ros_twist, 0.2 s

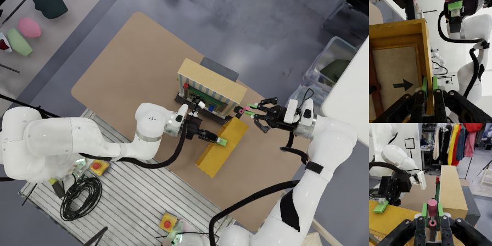R 638 -197 382, -28 92 -26, 96 29 1, 16. L 490 -193 327, 27 -96 -2, 0 -2 100, 7. Camera 361 -111 1267, 11 8 -99, 59 -81 0

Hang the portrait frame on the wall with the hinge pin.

right_twist: {linear: {x: -0.006, y: 0.019, z: -0.010}, angular: {x: 0.00, y: 0.00, z: 0.00}}
right_gripper: {position: 0.000}
left_twist: {linear: {x: -0.001, y: 0.000, z: -0.001}, angular: {x: 0.00, y: 0.00, z: 0.00}}
left_gripper: {position: 0.000}
